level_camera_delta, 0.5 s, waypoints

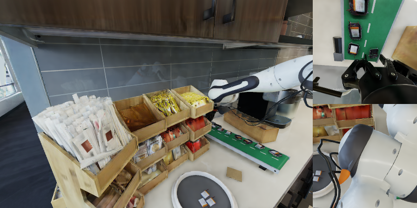R 345 462 823, -18 98 2, -73 -12 -67, 54. Camera 528, -1 32 95, 100 4 0

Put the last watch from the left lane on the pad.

R500515492505494498501
